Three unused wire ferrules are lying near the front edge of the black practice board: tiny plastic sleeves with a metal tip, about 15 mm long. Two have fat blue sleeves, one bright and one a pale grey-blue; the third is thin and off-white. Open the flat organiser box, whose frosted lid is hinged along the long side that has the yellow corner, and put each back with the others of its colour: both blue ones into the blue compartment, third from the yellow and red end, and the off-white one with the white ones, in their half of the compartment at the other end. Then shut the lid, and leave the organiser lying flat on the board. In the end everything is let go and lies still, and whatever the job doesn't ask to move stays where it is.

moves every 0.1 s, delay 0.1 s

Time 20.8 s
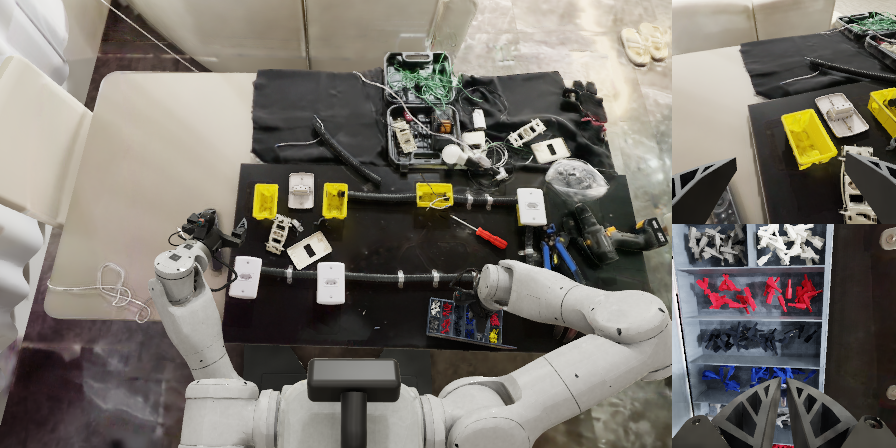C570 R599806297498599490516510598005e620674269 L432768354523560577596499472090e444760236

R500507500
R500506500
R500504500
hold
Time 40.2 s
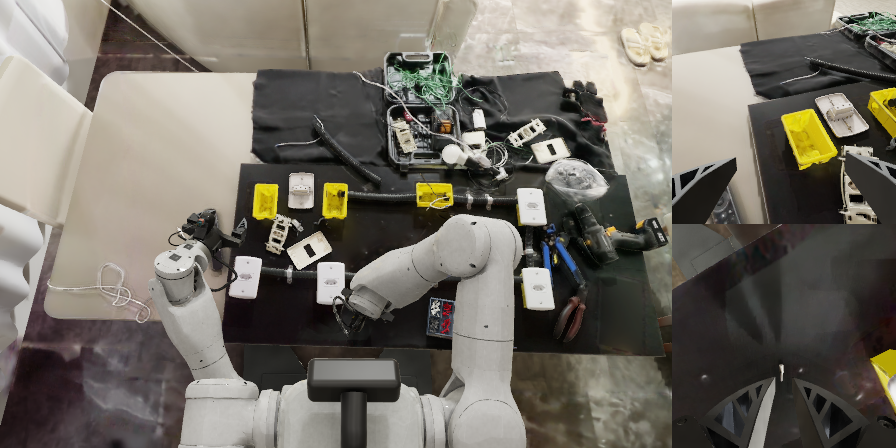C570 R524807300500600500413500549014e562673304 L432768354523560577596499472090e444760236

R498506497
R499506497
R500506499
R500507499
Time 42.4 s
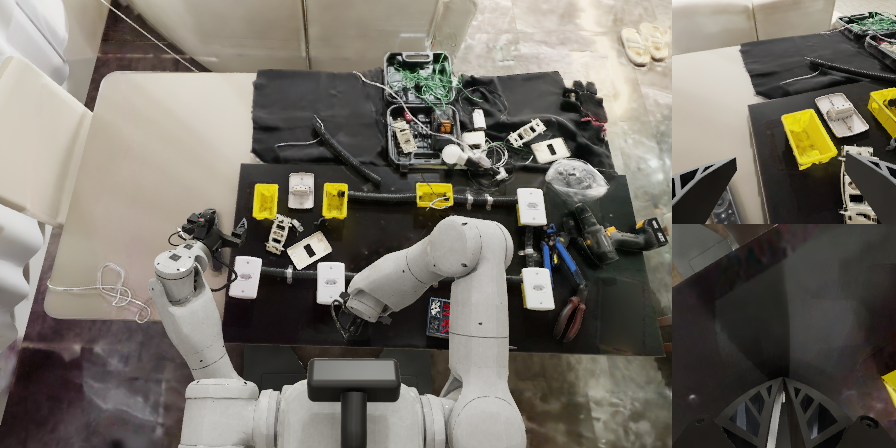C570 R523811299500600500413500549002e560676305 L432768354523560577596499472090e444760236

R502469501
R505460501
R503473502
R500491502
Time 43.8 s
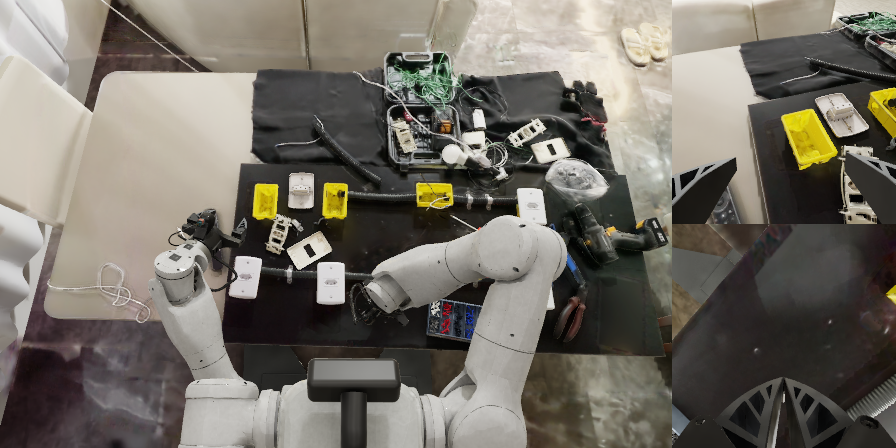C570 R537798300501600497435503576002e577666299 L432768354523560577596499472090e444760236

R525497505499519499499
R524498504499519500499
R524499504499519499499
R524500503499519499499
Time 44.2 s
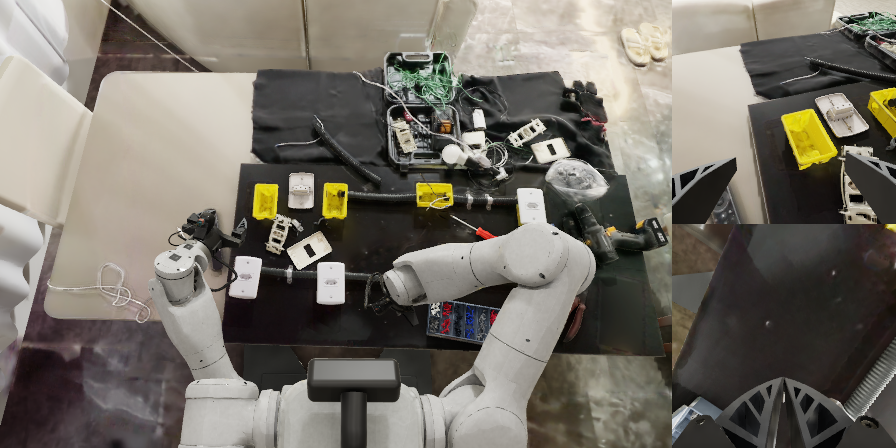C570 R546797301501600494457506590002e588666296 L432768354523560577596499472090e444760236

R523501505499519499499e527506488
R529503505499519499499
R533506503499519499499
R524505502499512499499
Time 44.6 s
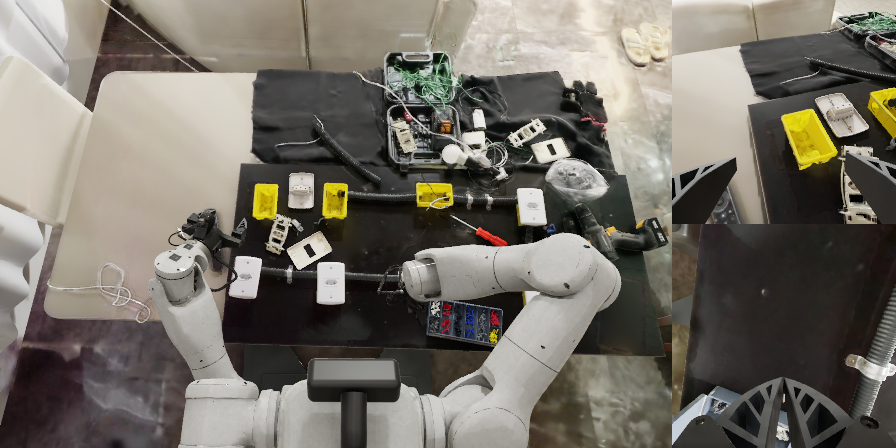C570 R557798301500600492482508598002e597668291 L432768354523560577596499472090e444760236

R520505503500511499499
R520506502500512500499
R522507501499512499499
R513504501499507499499
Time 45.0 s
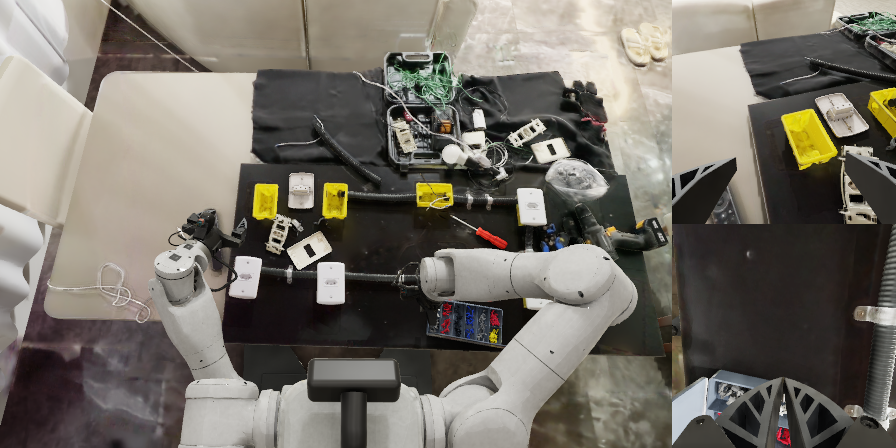C570 R565800301499600491499509600002e604670287 L432768354523560577596499472090e444760236

R511504501500505499499
R511505499499506500499
R512505499499507499499
R510504500500505499499
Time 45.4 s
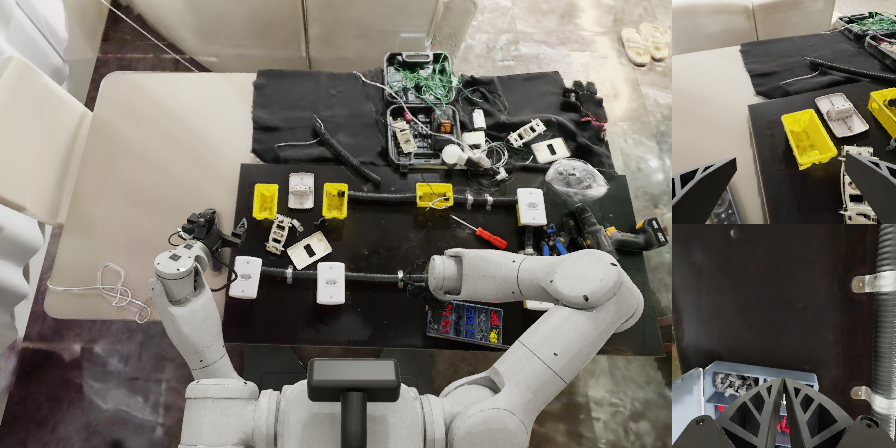C570 R569801301499600490507510599002e607672285 L432768354523560577596499472090e444760236

R508504500500504500499
R508503500500504500499
R507503500499504499499
R507503500499504499499
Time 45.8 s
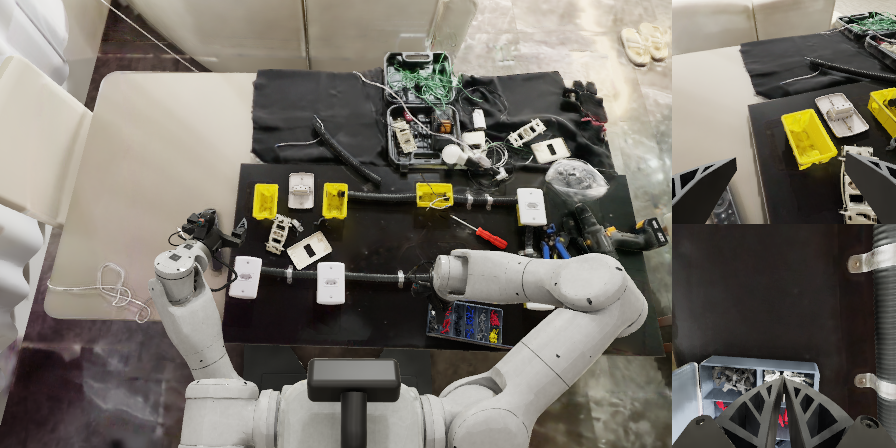C570 R572803301498599490513510599002e608673284 L432768354523560577596499472090e444760236

R506503500500503500499
R504501500
R502501500
hold
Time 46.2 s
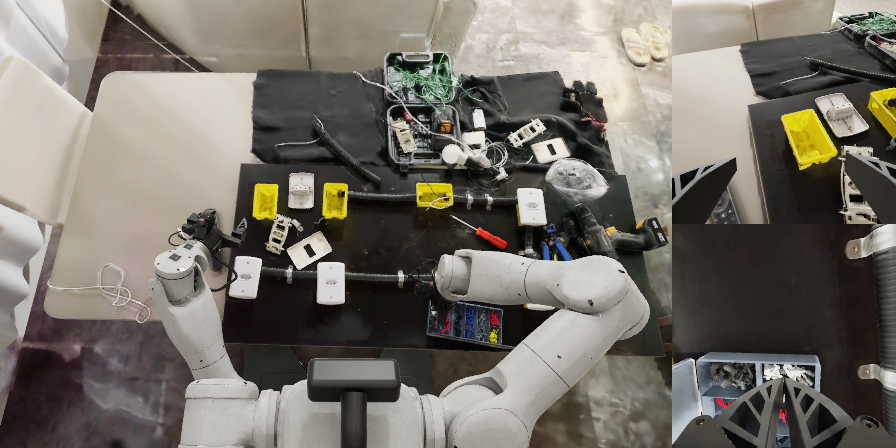C570 R573803301498599490516511598002e609673283 L432768354523560577596499472090e444760236

hold
R501504501
R500508501
R500509500
R499507501
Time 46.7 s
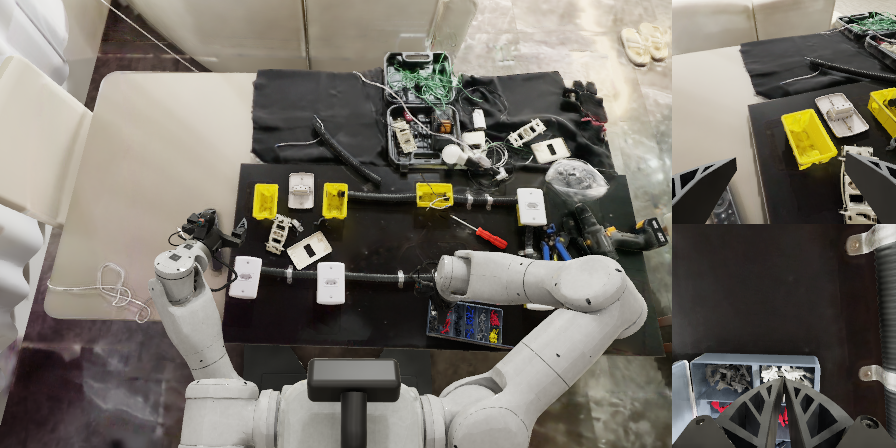C570 R574805301498599490516510598002e609675284 L432768354523560577596499472090e444760236

R499506501
R499506501
R500506500
R500506500
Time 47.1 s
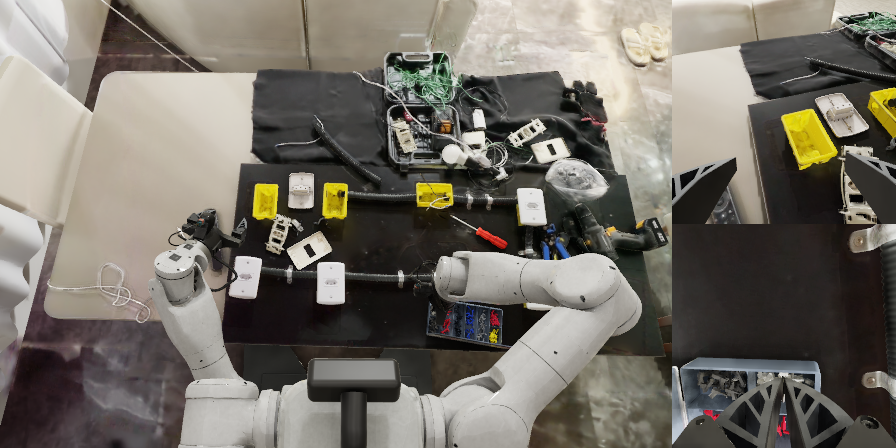C570 R574808301498599490516510598002e608676285 L432768354523560577596499472090e444760236

R499504500
hold
hold
hold
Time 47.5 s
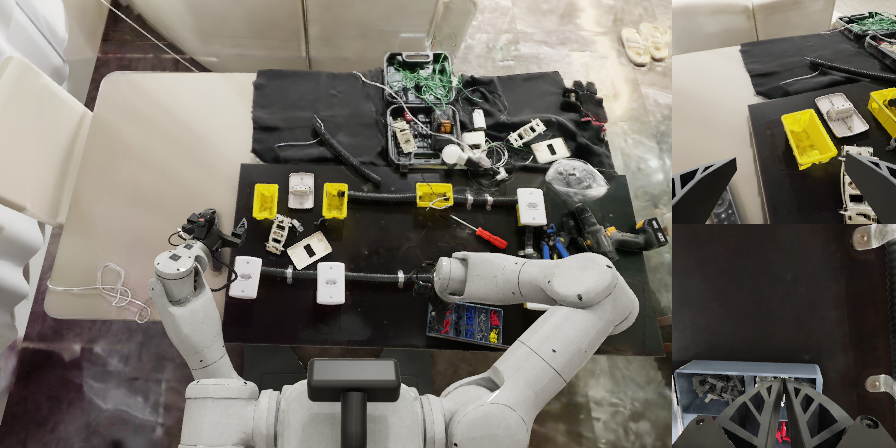C570 R573809301498599490516510598002e608677285 L432768354523560577596499472090e444760236

hold
R500500500500500499514
R500500500500500499509
R500500500500500500505
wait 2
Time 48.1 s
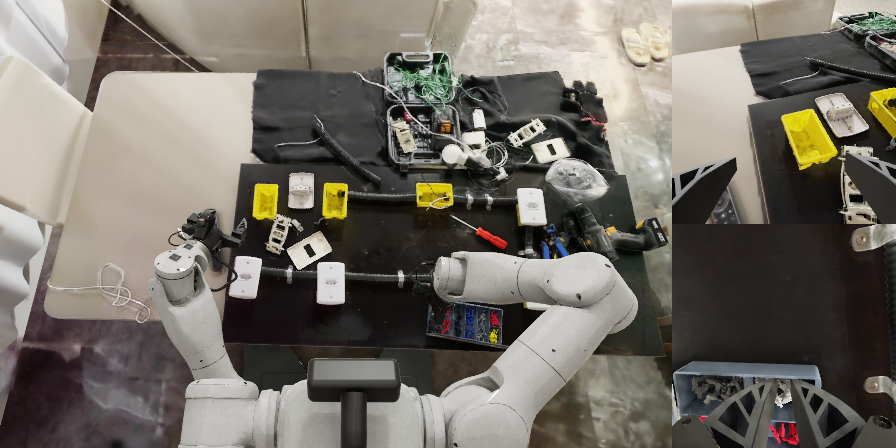C570 R573809302498599490516510598011e608677285 L432768354523560577596499472090e444760236

hold
R501485500
R501471500
R503458496
R507453488
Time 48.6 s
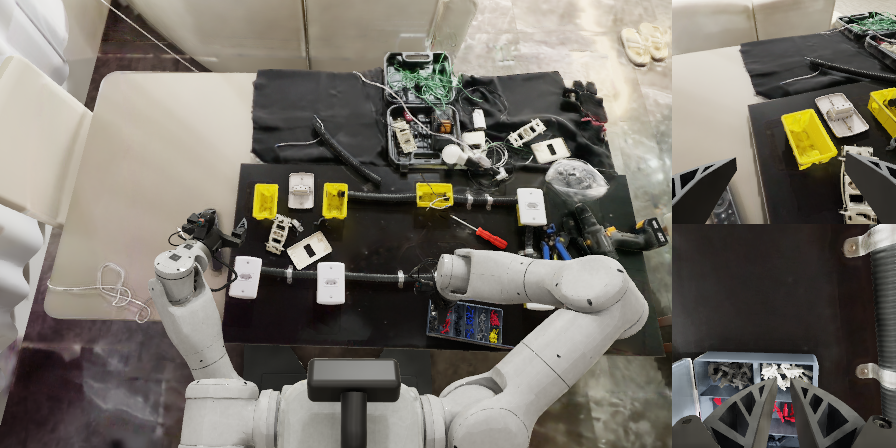C570 R574801301498599490516511598011e610672281 L432768354523560577596499472090e444760236

R509451482
R510451480499500500500
R510464475
R512476473e513485459
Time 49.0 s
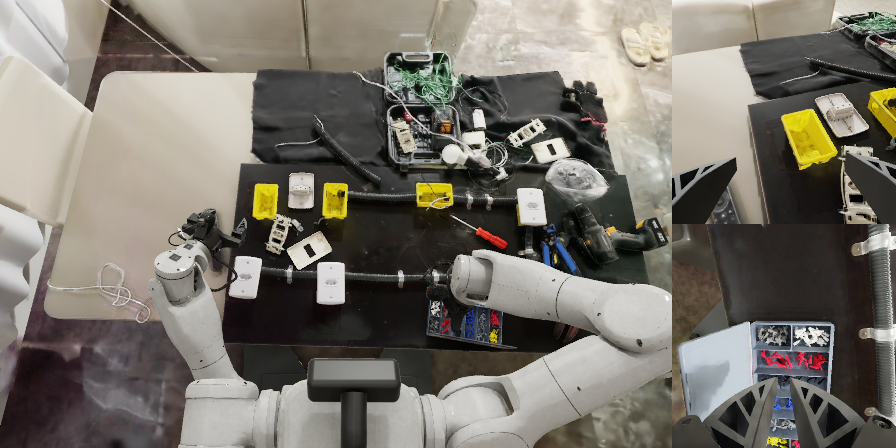C570 R578783294499599489516511598011e615659267 L432768354523560577596499472090e444760236

R511483470e511488462
R510490470
R512496467
R512498465
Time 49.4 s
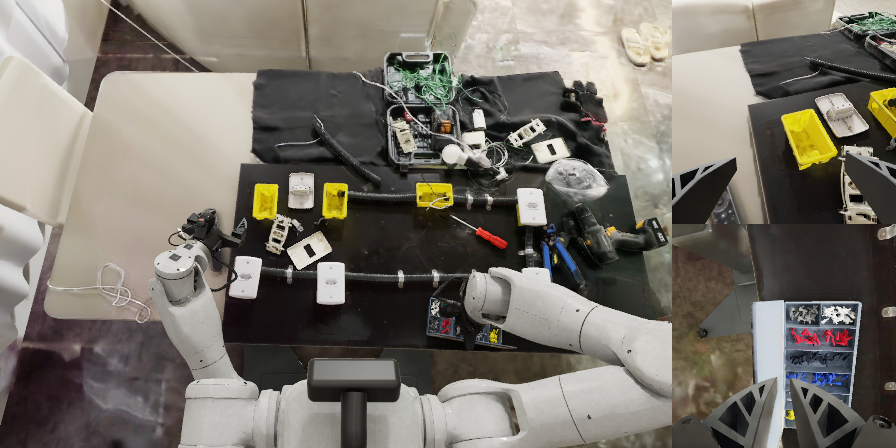C570 R582777284499599489516511598011e618654254 L432768354523560577596499472090e444760236

R507507473
R501518480
R499520494
R499516506
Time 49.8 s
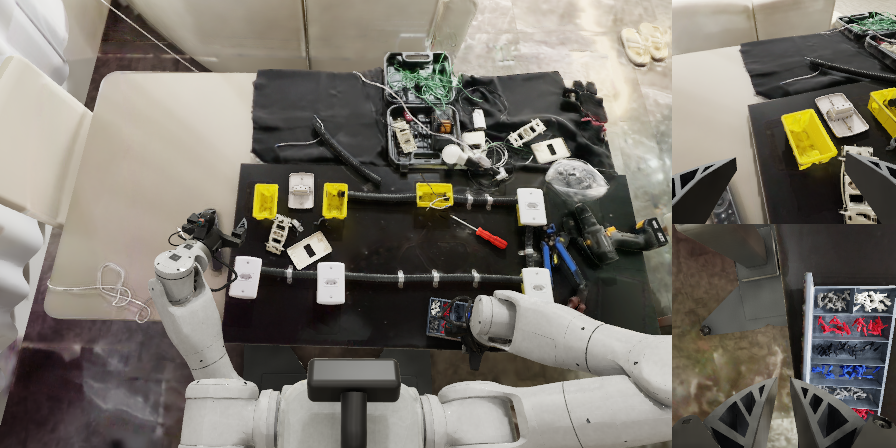C570 R584781273499599489516511598011e618653249 L432768354523560577596499472090e444760236

R503508525
R504502533
R506505539
R505509538503500500500
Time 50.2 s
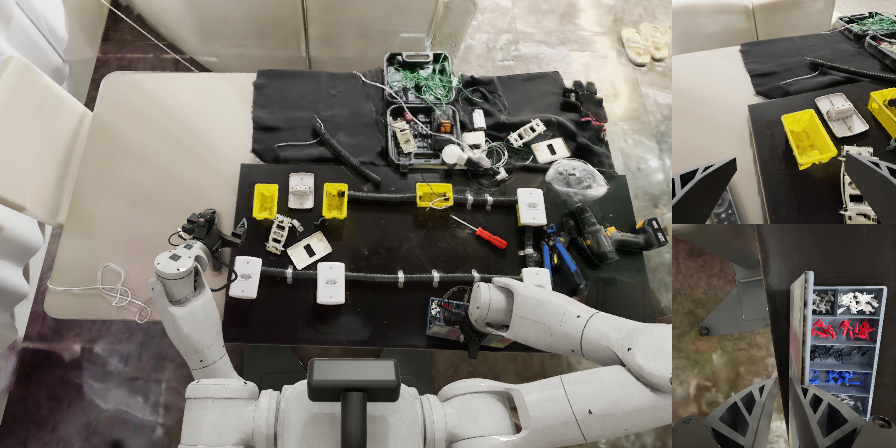C570 R586784282499599488516512598011e621659254 L432768354523560577596499472090e444760236

R503508526
R503512523503500500500
R503519526504500500500
R503525526504500500500
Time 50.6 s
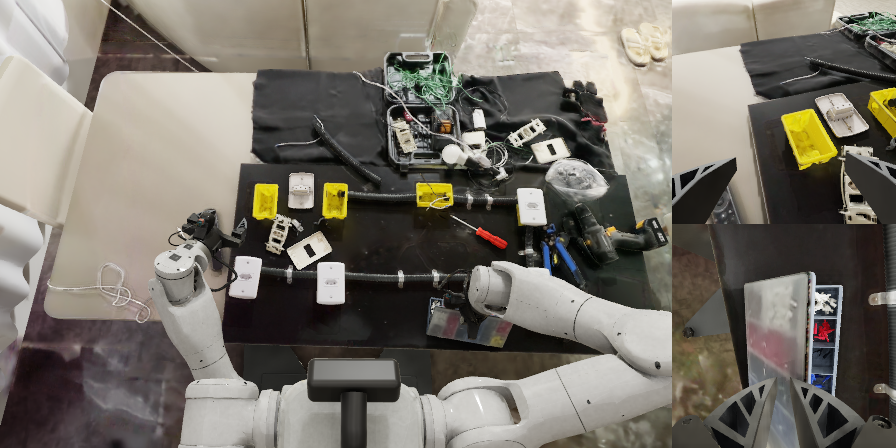C570 R588789293499600492516508598011e621664260 L432768354523560577596499472090e444760236

R502525520504500500500
R502518512
R501515508502500500500
R500515507503500499500
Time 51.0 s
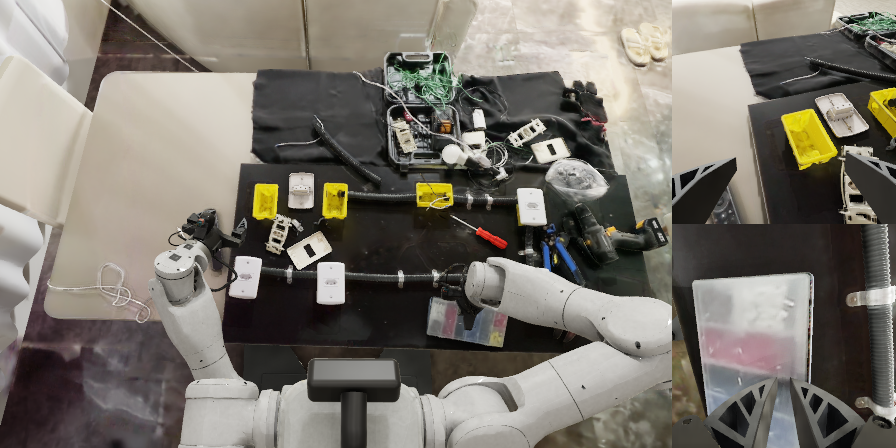C570 R589797300499600496517504599011e621671266 L432768354523560577596499472090e444760236

R500514504
R500511503502500500500
R500507504
R500506502
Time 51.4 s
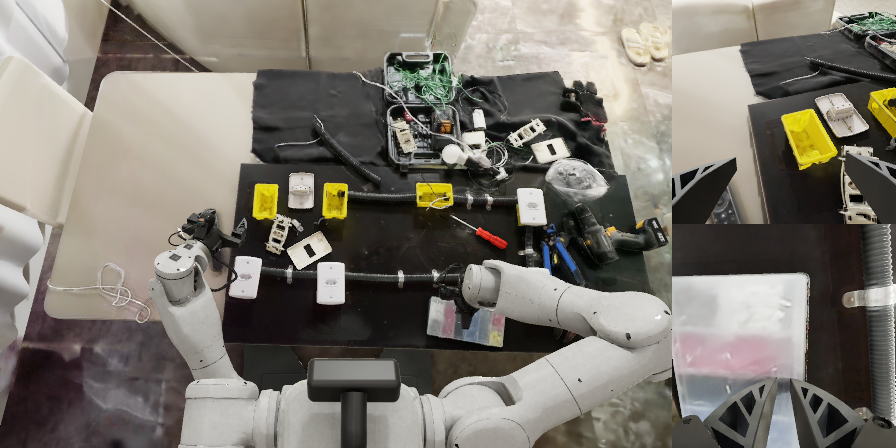C570 R589802301500600499517501599011e620674268 L432768354523560577596499472090e444760236

R500506502
R500506501
R499506501
R499506502
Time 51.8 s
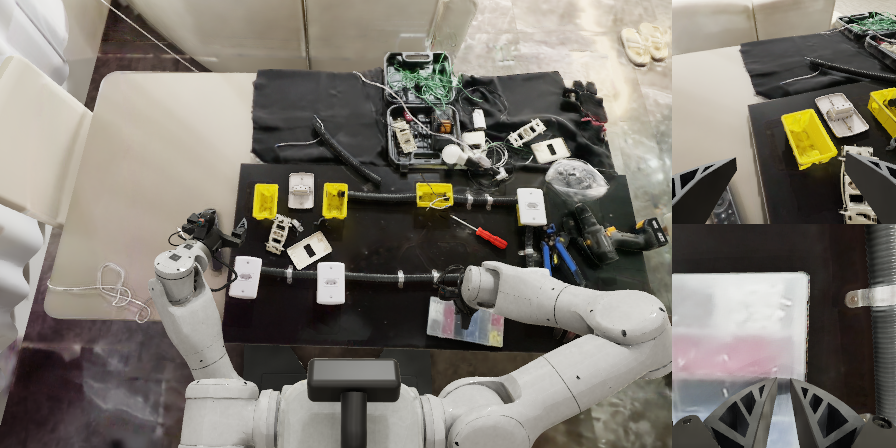C570 R589805302500600500517500599011e620676269 L432768354523560577596499472090e444760236

R500505502
R500502501
hold
hold
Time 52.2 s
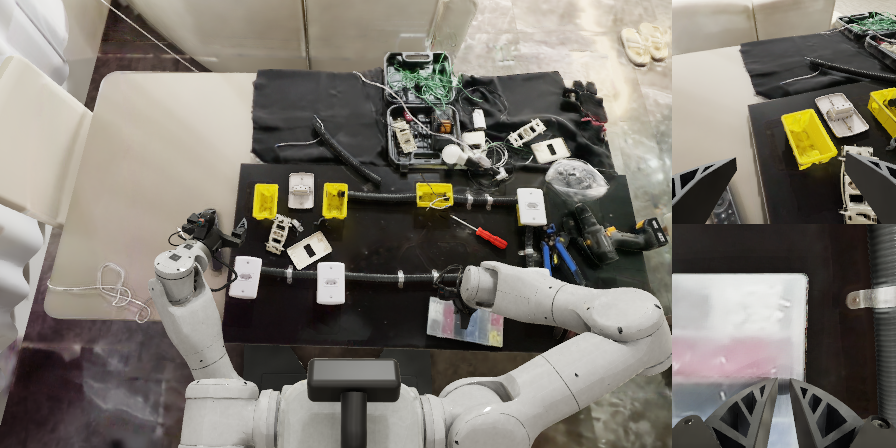C570 R589806302500600500517500599010e620676270 L432768354523560577596499472090e444760236

hold
R501483503495500500540
R502465506490500501540
R506459518488500502537
R510464520485500502518
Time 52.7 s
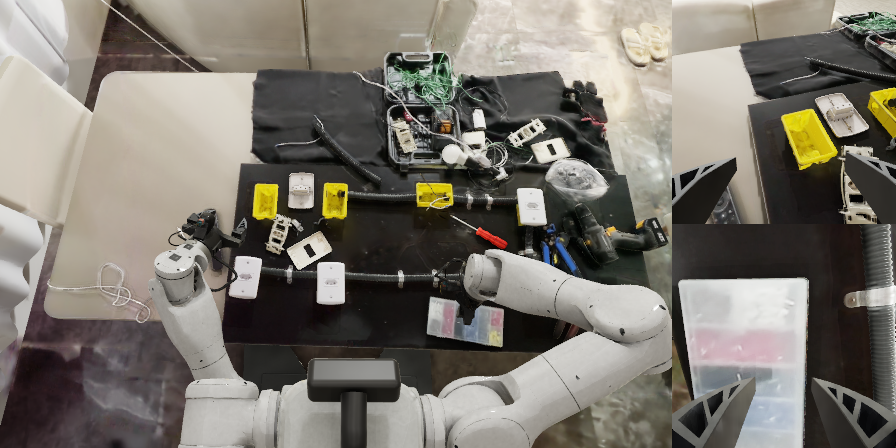C570 R589798302498599488517512598048e618672271 L432768354523560577596499472090e444760236

R511466523485500501507
R510466524485499501500
R506481515492500501500
R503495509
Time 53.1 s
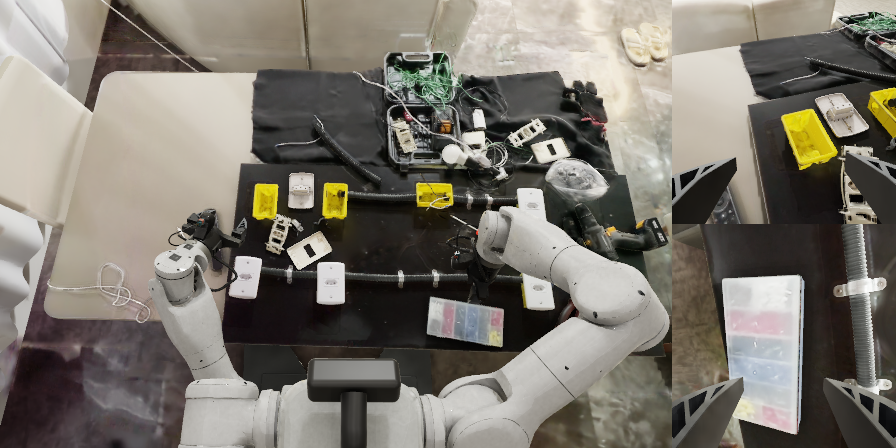C570 R593785308494594467516534593059e611666278 L432768354523560577596499472090e444760236

hold
hold
hold
hold
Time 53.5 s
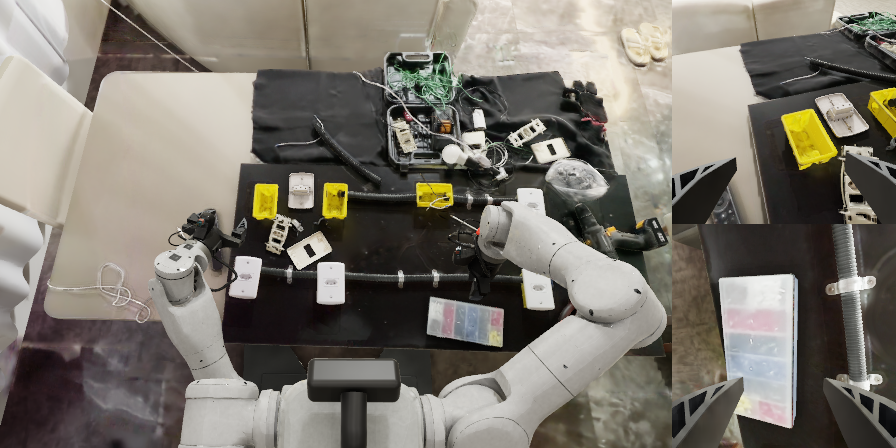C570 R593784310494594467516534593059e610666279 L432768354523560577596499472090e444760236

hold
hold
hold
hold
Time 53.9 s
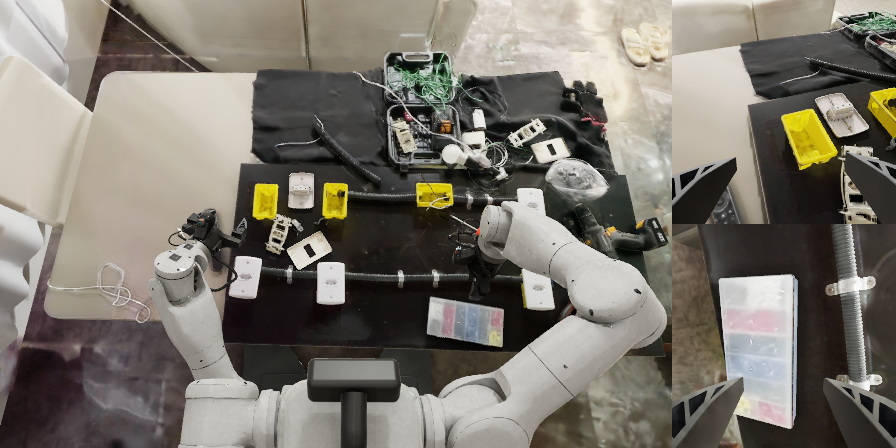C570 R593784310494594467516534593059e610666279 L432768354523560577596499472090e444760236

hold
hold
hold
hold
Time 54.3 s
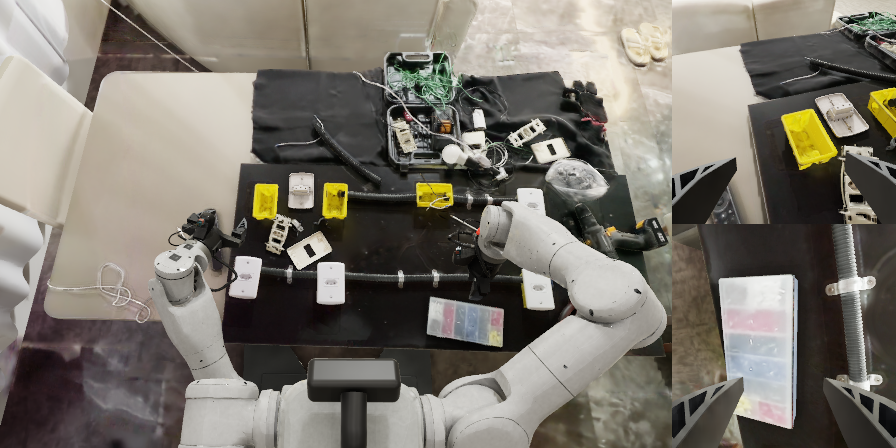C570 R593784310494594467516534593059e610666279 L432768354523560577596499472090e444760236

done
